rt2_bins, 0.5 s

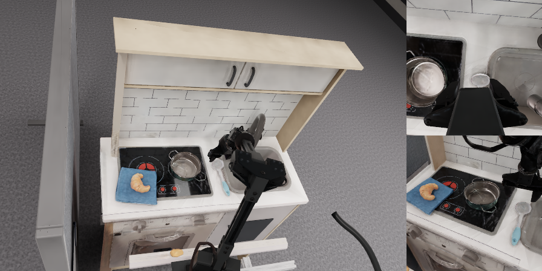R 340 -99 67, 25 4 -97, 13 -99 -1, 49. Camera -212 268 855, 60 -31 -74, -18 -95 25

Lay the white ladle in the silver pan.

0 126 126 121 130 129 128 1
